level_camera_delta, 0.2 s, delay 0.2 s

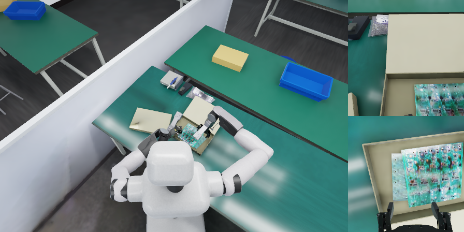R 204 1174 585, -14 99 3, -71 -13 70, 70. L 50 1215 653, 44 67 60, 81 -1 -59, 0. Camera 1256, 0 85 53, 100 0 0

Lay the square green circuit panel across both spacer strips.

R483510497504486490501 L504508504500500500500
